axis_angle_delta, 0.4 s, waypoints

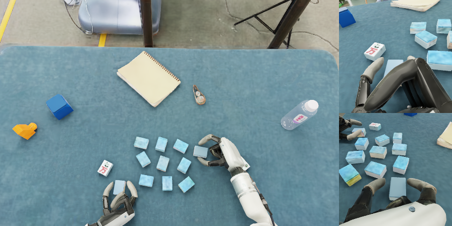R 420 -122 32, 14 84 -52, 99 -16 0, 43, tips 19 96 123, 12 135 138, -7 84 84, -21 83 75, -38 86 70. L 318 148 34, 92 7 -38, 1 -99 -14, 43, tips 22 89 126, 39 128 142, 37 80 84, 47 79 68, 61 80 57. Camera 221 10 872, 38 -3 -92, -3 -100 2

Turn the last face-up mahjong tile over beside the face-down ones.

right position: -0.7 -1.5 1.4; rotation: -0.38 0.11 -0.92 4.9; gripper: 5.8; thumb: 0.0 -0.2 0.3; index: 0.0 0.3 0.0
left position: 0.6 1.0 1.7; rotation: -0.60 0.65 0.47 23.6; gripper: 5.9; thumb: 0.1 -0.2 0.3; index: 0.0 0.4 0.1
